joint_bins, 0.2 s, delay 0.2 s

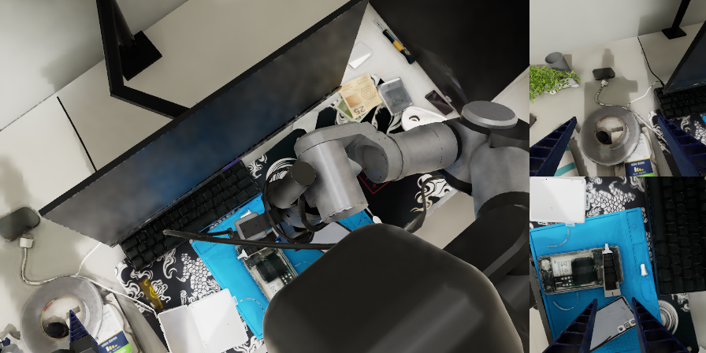R joints -34 -44 39 -133 -54 93 -96, 255 -78 99, 8 34 -94, 98 -22 0, 45. L joints 24 36 28 -142 57 58 98, 349 322 207, 80 -21 -55, -27 -96 -2, 103. Camera 145 31 1081, 19 -16 -97, -63 -78 0

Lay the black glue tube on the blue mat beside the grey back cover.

113 135 143 142 125 126 132 109 128 128 128 128 128 128 128 255
